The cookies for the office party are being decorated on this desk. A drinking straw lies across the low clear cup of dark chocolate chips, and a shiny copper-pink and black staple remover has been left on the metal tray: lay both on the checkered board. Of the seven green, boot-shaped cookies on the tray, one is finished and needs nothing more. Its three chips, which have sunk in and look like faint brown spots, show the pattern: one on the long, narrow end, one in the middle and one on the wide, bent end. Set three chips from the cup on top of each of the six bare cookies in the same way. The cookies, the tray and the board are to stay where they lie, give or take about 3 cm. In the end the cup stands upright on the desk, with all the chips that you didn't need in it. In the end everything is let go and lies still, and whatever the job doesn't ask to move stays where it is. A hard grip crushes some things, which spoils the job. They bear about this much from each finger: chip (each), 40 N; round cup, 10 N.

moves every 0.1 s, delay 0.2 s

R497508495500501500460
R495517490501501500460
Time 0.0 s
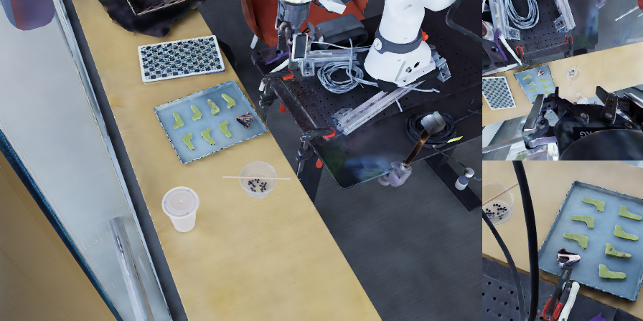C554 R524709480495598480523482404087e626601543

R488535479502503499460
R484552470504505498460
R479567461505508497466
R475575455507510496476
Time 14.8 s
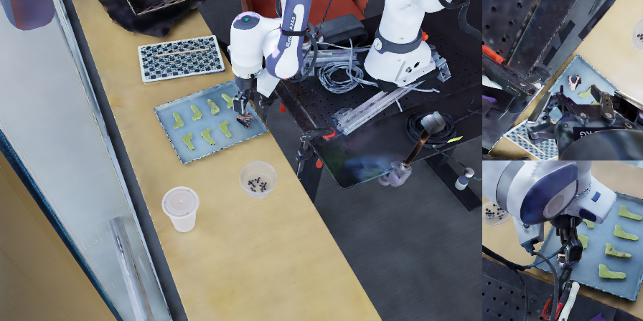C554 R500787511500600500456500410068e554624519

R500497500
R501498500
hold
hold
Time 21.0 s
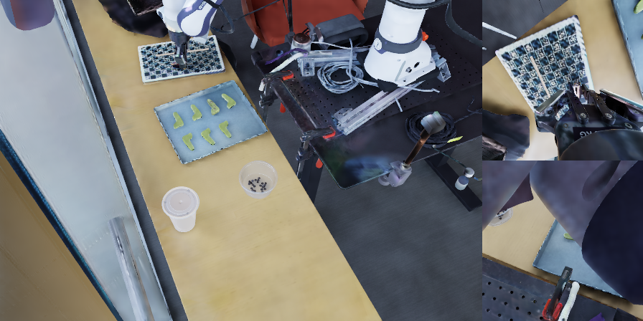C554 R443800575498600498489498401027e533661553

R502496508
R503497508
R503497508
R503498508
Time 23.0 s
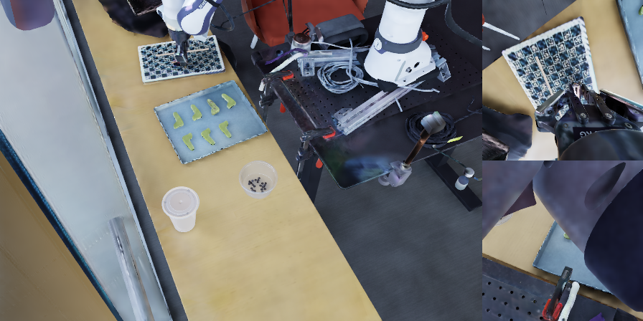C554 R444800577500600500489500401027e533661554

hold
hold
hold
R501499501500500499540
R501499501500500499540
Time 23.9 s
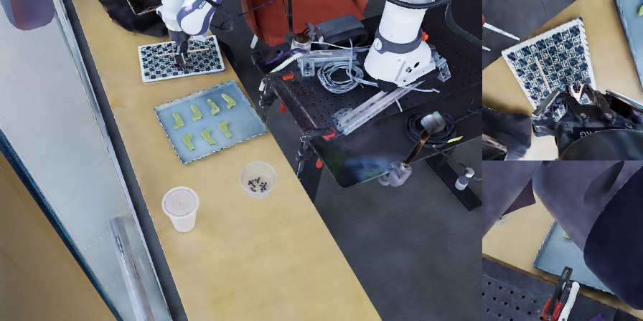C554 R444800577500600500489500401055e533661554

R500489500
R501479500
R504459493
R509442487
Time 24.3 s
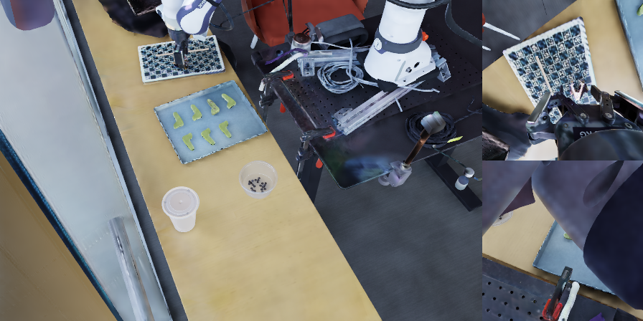C554 R443798577500600500489500401068e534659554

R525447461
R540458438500498499500
R553477419500495499460
R558491411500493500460
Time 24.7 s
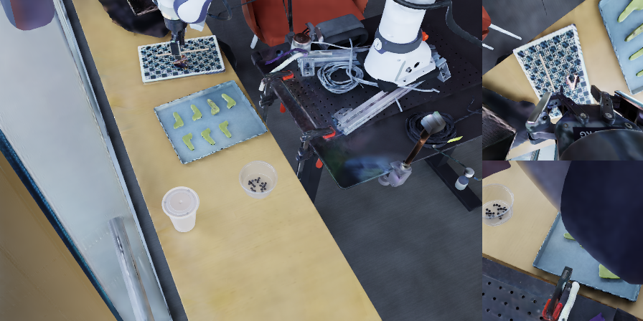C554 R444784571500600500490500401068e537649550

R559498411500491501461
R558499415500489502471
R555498417500488502480
R553496418500487503491
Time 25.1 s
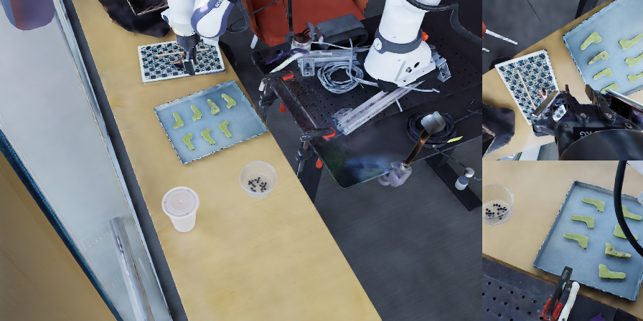C554 R459783544502600500498500400035e542637539

R551494418500486503500
R549494418499485503500
R548494418499485503500
R547495418499486503500
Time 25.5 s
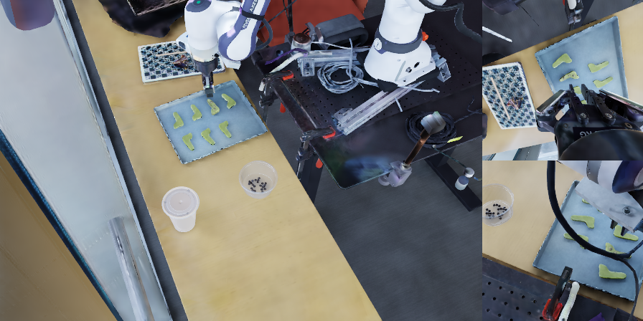C554 R473783518503600501513500401025e546631528

R546495418499486503500
R545496417499487503500
R544496417499488503500
R544496417498489503500
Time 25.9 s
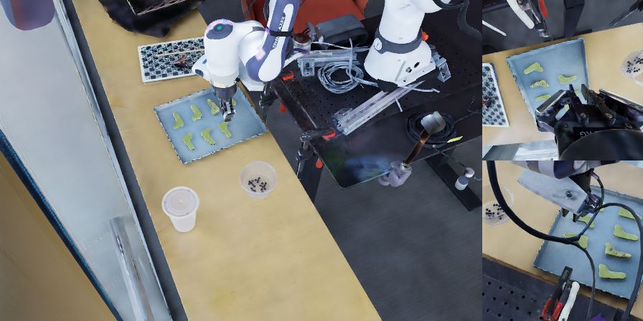C554 R488783492503600501527500404025e551627517

R542496419498491503500
R540497421498492503500
R533498432498495503500
R527499442498497502500
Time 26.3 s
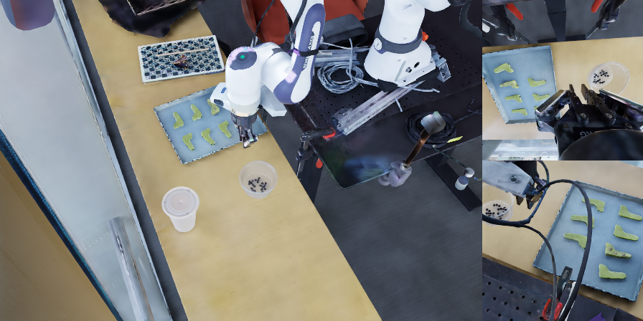C554 R502783467502600502537501407025e557627506

R516502458498499502500
R508504469
R501507481
R498510487
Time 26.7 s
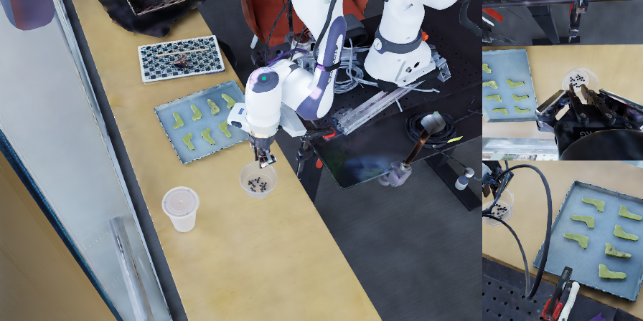C554 R510783453501600501540501408025e561627499

R496511490
R495511491
R495509491
R495507491
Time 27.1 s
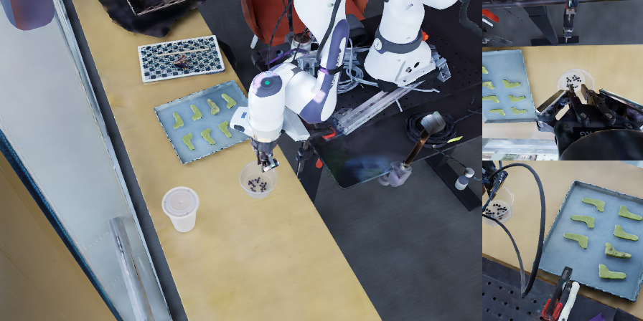C554 R511784452502600502539501408025e561627497

R495506492
R495506492
R496505492
R497505494
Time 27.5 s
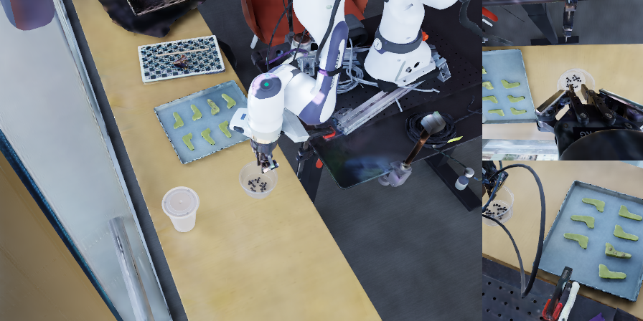C554 R511785451501600501539501408025e561628497

R499503497
hold
hold
hold
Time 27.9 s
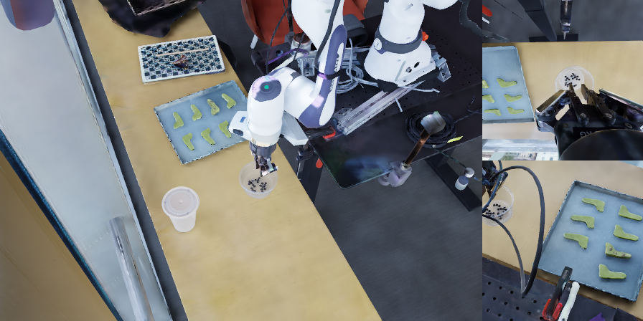C554 R510786449500600500539500408025e560629496

R500498501
R500498501
R500498501
R500498501
R500498501
R501498501
R501498501
R508510504505500487484
R516521508510500474484
R513532506508500475487
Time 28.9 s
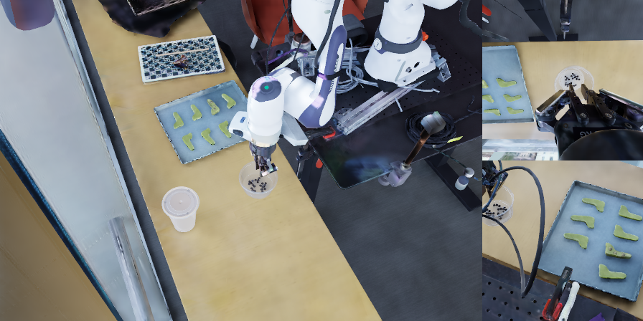C554 R511786450502600501539500408022e558631496

R505540499503500483500
R504543496500499490500
R509542496499499493500
R510531495499499495500
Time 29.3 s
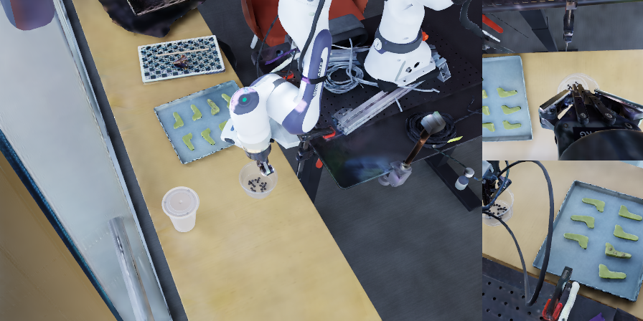C554 R512793453519598509538501408009e553636497

R508521494498499496500
R504512493498499497500
R502507493498499498500
R502505494
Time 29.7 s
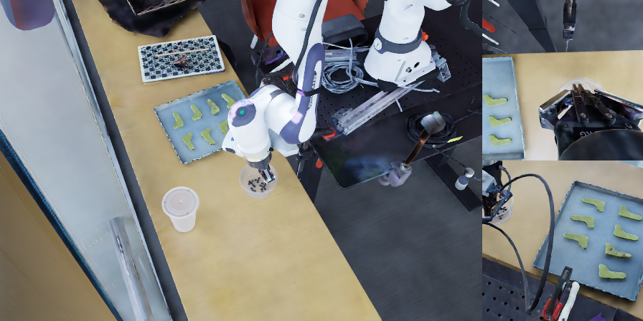C554 R515800453522597510538501408009e550642495

R503505495
R503507495
R504508495
R503509496
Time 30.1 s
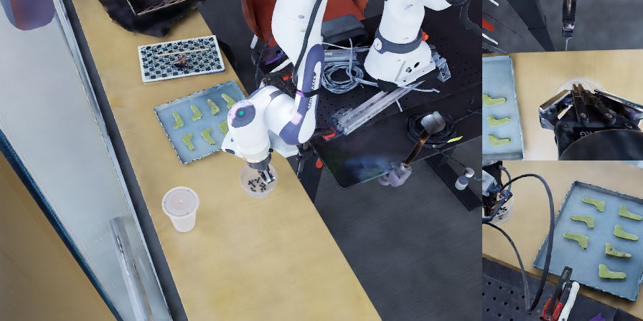C554 R515800453522597509538500408009e550643495

R502509496
R502508496
R502507496
R502506496
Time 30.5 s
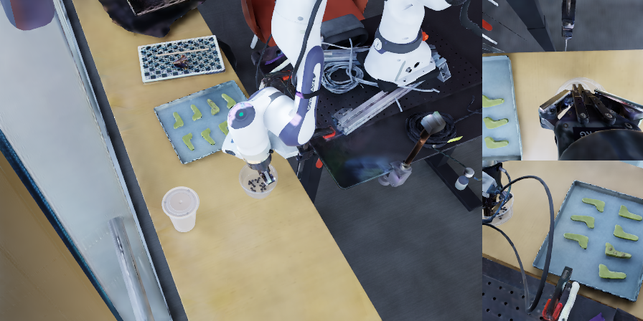C554 R515802453522597509538500408009e550644495

R501505496
R501506496
R501507497
R501507498
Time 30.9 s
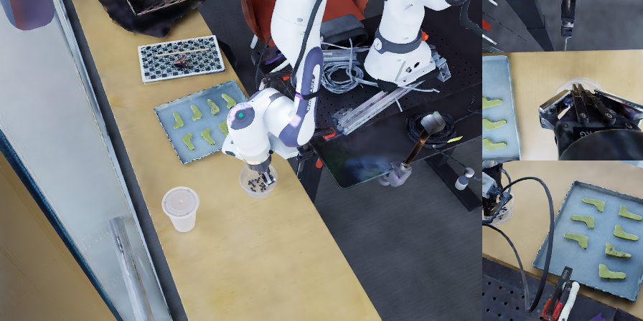C554 R515802452523597509539499408009e549644495

R501507499
R500506499
R500505499
R500504499
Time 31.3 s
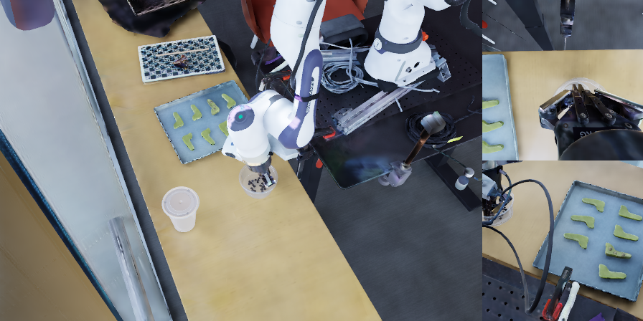C554 R515804452523597509539499408009e549645494

R500503499
R500502499500500500491
R500501500500500500491
R500501500500500500494
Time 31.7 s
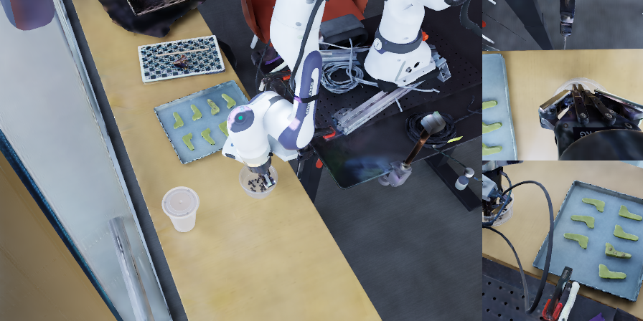C554 R515805452523597508539499408006e549646494

R500500501500500500494
R499500501500500500494
hold
hold
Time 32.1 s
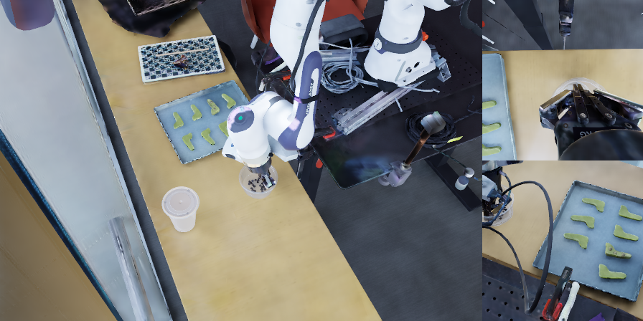C554 R515805452523597508539498408006e549646494

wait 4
R501493501
R502486502
R501472502
R500459501
R489441510
R481428521
R462440540500499501494
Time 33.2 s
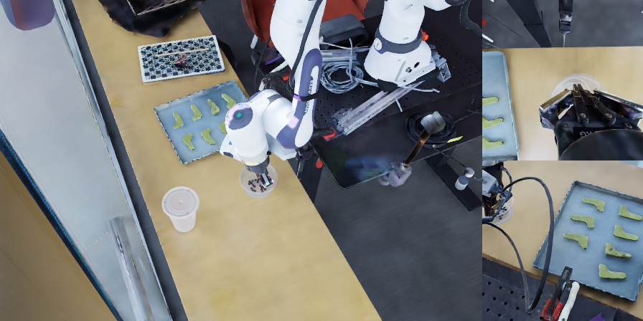C554 R512800450522597507539498408006e550642496

R447458557499500504494
R439479568498500506494
R436493571498500508494
R433500566497499510494
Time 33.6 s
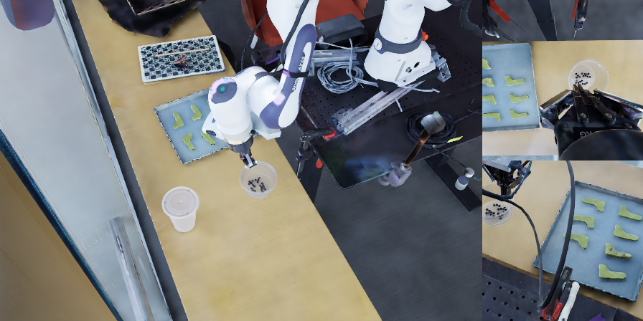C554 R496786461517598506539499408006e551636503

R430502561496499511494
R428505557497499511494
R425508555497499510494
R433521548498498507494
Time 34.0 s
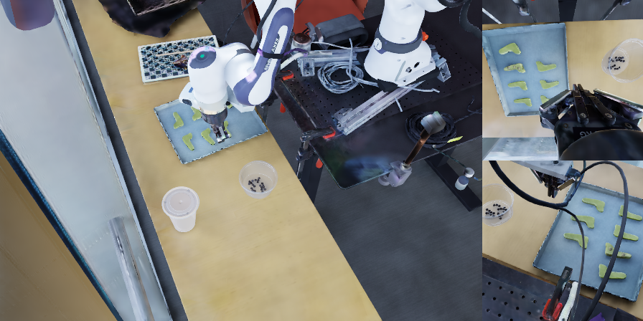C554 R474785482506600502538499408006e546637511

R441533540499498504494
R460539524
R475540511
R486532501
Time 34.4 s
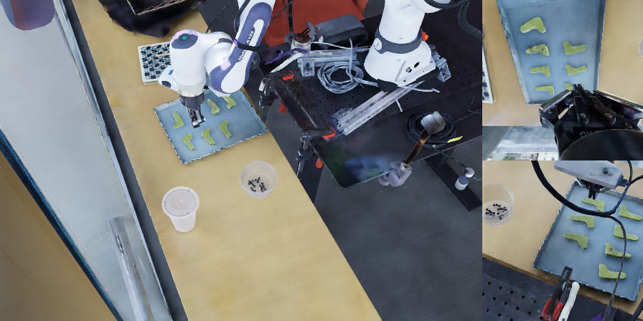C554 R457791497500600500538500408006e539644517

R492522497
R494511498
R495504499
R496500500
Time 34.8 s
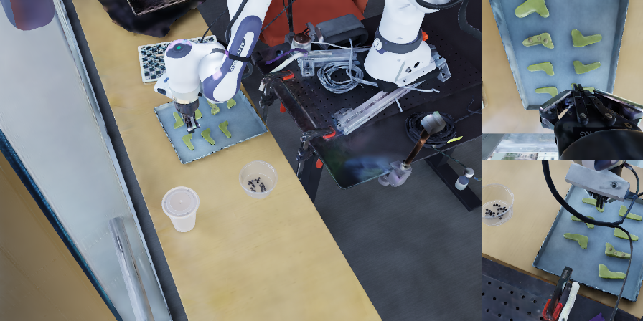C554 R455800497500600500539500408006e536652518

R497499500
R499500500
R499502501
R500504500
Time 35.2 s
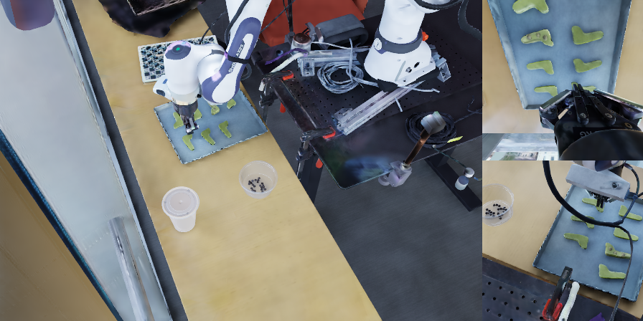C554 R454800497500600500539500408006e535654518

R500505500
R500504500
R500503500
R499502500
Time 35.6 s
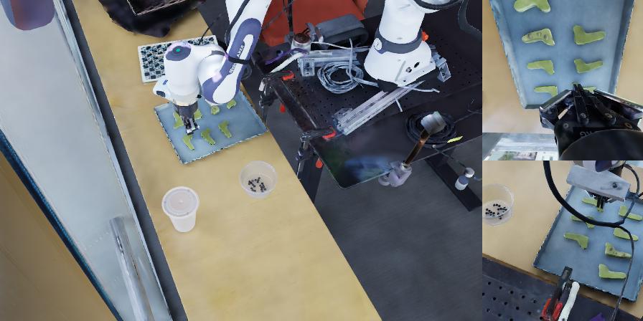C554 R454801497500600501540500408006e535654518

hold
R499502499
R499503500
R500504500
R500505500
R499504499
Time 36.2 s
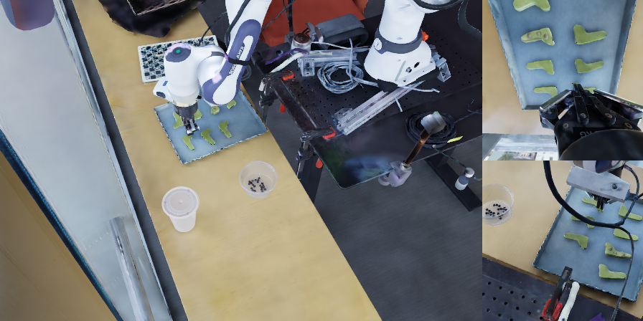C554 R454801497500600501540501409006e535655518

R499503499
R499502499
hold
hold
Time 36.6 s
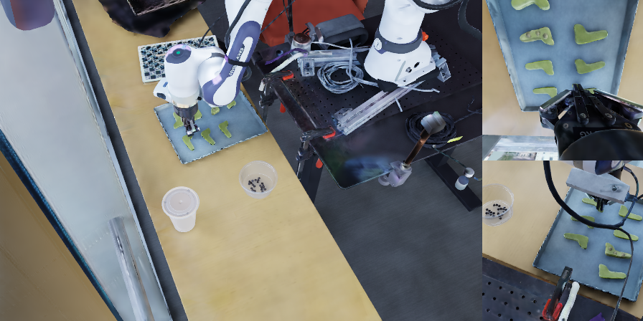C554 R454802497500600501540501409006e535656518

hold
hold
hold
hold
hold
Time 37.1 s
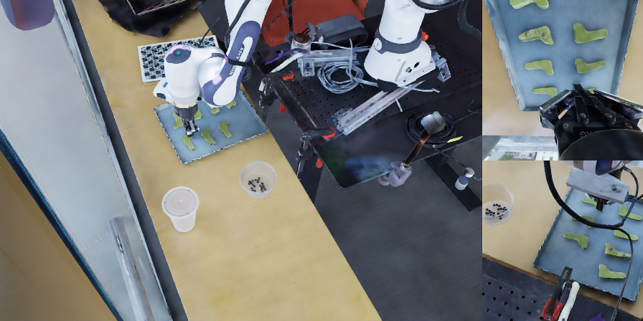C554 R454803497500600500540500408006e534656518

hold
hold
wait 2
R500500501500500500514
R500500501500500500513
